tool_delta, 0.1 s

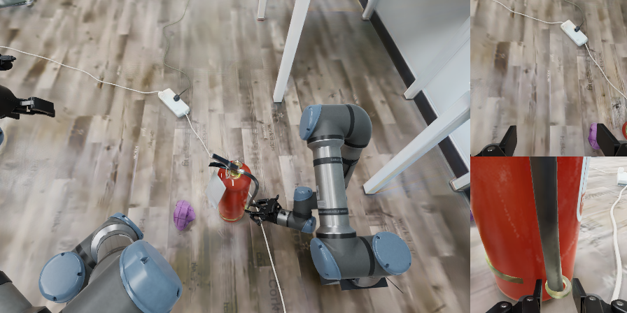R 123 1229 431, -80 45 39, 44 0 90, 37. L -499 557 443, 0 89 45, 100 -4 8, 88. Camera 1279, 4 86 51, 100 -4 0

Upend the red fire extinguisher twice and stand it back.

R500500500500500500501 L506531541478481479500
